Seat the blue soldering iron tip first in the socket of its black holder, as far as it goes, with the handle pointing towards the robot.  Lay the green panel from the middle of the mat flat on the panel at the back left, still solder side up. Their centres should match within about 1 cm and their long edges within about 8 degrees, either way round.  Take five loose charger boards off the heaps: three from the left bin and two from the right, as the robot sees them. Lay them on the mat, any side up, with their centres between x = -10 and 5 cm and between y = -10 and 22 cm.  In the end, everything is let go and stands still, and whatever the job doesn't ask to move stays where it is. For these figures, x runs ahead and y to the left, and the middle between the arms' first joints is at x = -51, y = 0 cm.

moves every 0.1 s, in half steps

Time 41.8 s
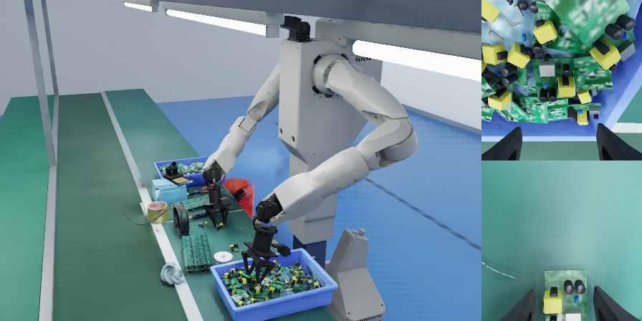C520 R479734693517593467413498450044e509664810 L512709560477595480548493413057e620607583

R503500497
hold
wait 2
R500464500498502499500 L502522501498498506500
R497428503497506501500 L505544504497496514500
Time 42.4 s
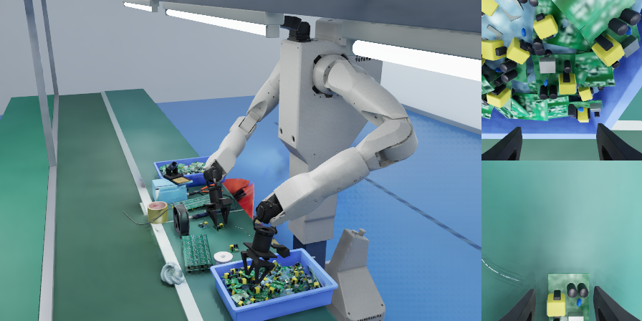C520 R480734693518593467414498450044e509664810 L511710559476595479548493413057e620607583

R485422518486532503500 L509552505498496512500
R465440536478556507500 L517554506
R470472557474572505500e626536575 L504536501
R493494570475578499500e664550563 L495524496
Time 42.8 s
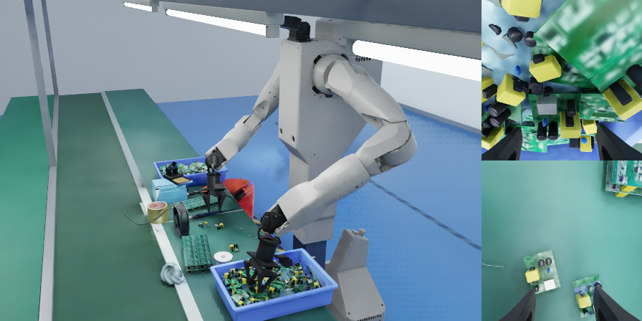C520 R473720696502588453404489475044e518665819 L513718560472593478550495413057e620611584

R484490567467588503500e699558544 L494516498499500502460
R470480568459602506500e732564520 L497512501499498502460
R461482577457614507500e764566490 L506510496496498500460
R456490590453626506500e797564459 L508508496498498499466
